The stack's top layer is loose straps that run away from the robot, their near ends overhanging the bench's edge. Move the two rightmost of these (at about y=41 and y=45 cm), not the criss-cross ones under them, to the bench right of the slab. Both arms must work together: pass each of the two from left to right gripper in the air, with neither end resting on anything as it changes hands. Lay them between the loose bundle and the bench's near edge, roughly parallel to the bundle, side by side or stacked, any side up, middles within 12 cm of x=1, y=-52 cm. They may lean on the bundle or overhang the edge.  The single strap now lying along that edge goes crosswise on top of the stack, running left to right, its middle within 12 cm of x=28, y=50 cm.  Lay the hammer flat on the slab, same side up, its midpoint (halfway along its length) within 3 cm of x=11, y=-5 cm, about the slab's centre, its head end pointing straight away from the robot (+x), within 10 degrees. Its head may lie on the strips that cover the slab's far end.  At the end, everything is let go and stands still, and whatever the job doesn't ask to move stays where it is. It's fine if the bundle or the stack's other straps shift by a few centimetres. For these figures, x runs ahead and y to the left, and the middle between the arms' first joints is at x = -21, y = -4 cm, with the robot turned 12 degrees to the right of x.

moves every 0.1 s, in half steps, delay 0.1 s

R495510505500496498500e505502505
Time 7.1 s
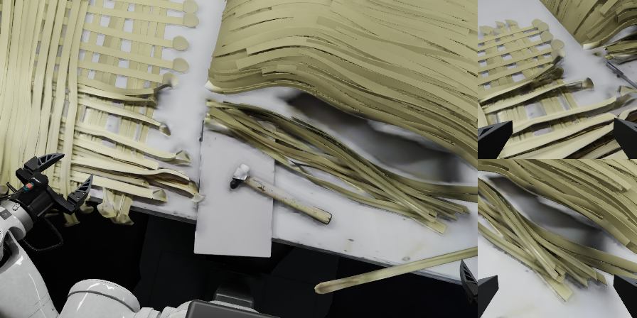C578 R636766253476558578595499531089e597700153 L410764304544558569582506443090e422750196

R478534521496482493500e519508522
R457564538490464484500e539512547
R441586550487446476500e554512568
R435596547485432469500e560508587
R440598536482422463500e561498601
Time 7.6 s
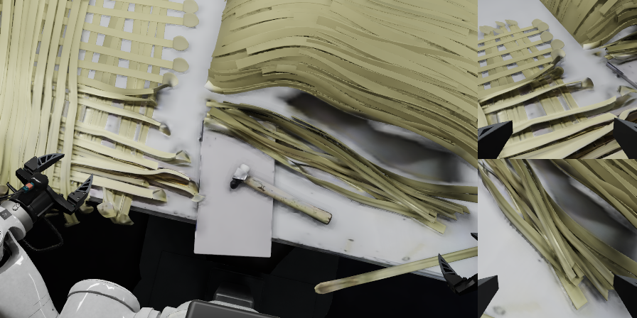C578 R627781260463568564580489559089e605701164 L410764304544558569582506443090e422750196

R459590517478414458500e557484610
R489574498477412454500e547470612
R523552485476414454500e536458607
R554530474474422457500e525452597
R570508472477436460500e513456577
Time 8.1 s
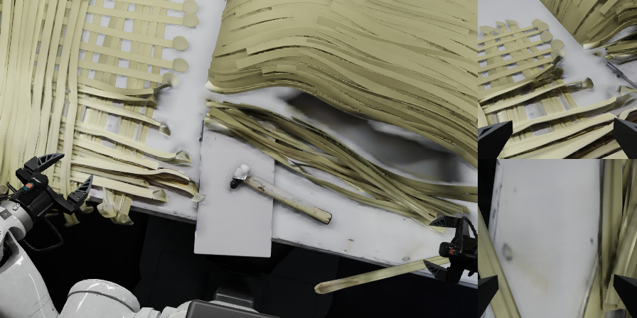C578 R624800260464592516510487599089e618696189 L410764304544558569582506443090e422750196

R564496476481452469500e506462556
R555490480485468477500e502468538
R527492494494488489500e502486516
R505498497
hold
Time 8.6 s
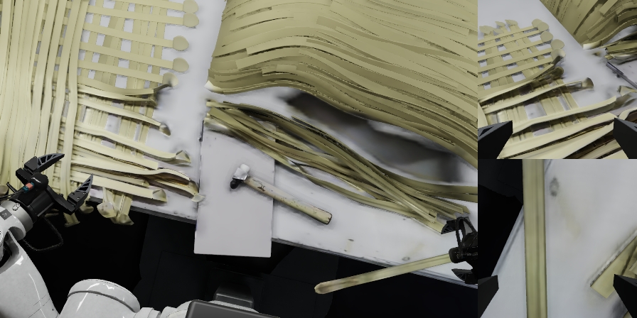C578 R635800256481598496478500598089e619689200 L410764304544558569582506443090e422750196

hold
hold
hold
R501510494500500500460
R502520489500500500460
R504524483498498500466
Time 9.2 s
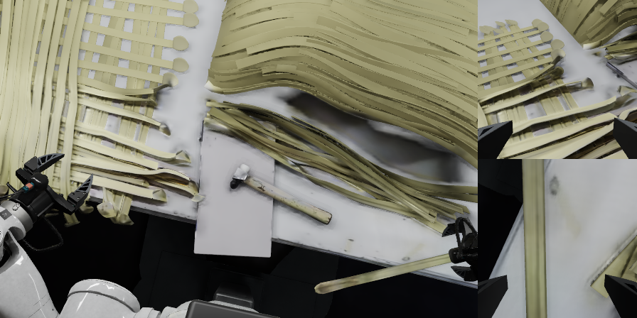C578 R635801255481598497478499598066e619689200 L410764304544558569582506443090e422750196

R506522482498498500485
R507524484498500498494
R507524484
R505524487500498498500
R505526487
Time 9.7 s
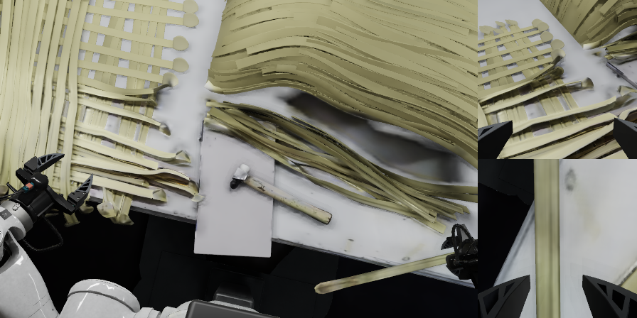C578 R636807252481598496478499597041e619689204 L410764304544558569582506443090e422750196

R504526491
R503526495
R502520502
R502514502
R503508503
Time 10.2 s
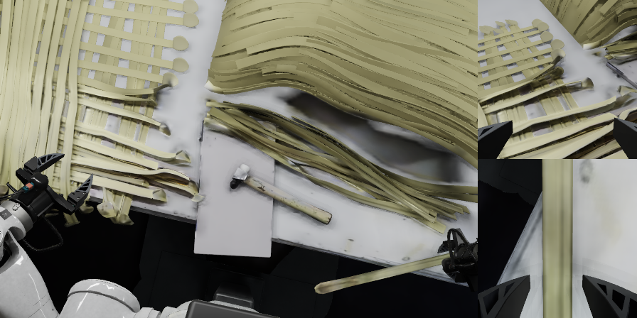C578 R636813250481598496477500597041e619689209 L410764304544558569582506443090e422750196

R503506503
R503502503500500500460
R501500504500498500460
R501500504500500500473
R501500504500500500473
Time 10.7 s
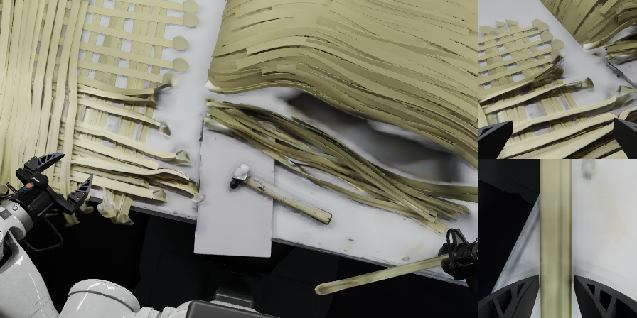C578 R636814250481598495477500597028e619689210 L410764304544558569582506443090e422750196

R501500504500500500473
R500488502
R500476502
R500472502501500504490
R498474502
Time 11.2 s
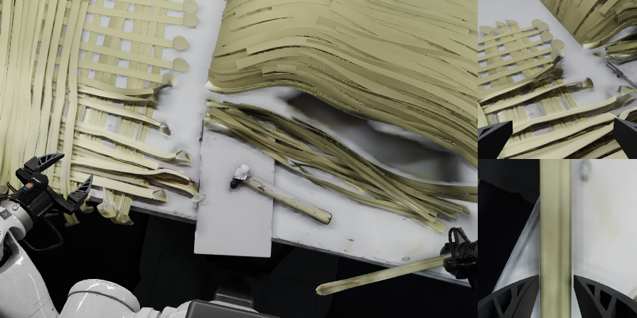C578 R636811250480598495476501597028e619689208 L410764304544558569582506443090e422750196

R502474502
R498474500
R496474501501500504490
R497472503
R498484502
